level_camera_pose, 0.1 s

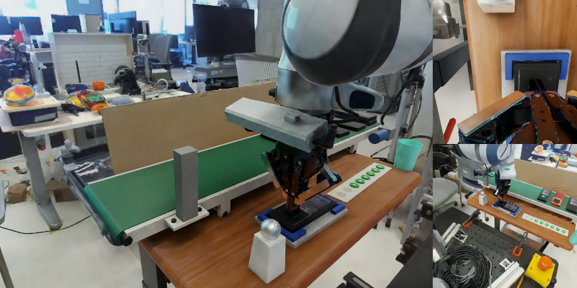R 127 260 383, 0 100 0, -61 0 79, 0. Camera 295, 1 37 93, 100 -2 0
R532565346500600500439500579000

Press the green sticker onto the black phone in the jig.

R532558345500600500439500579000
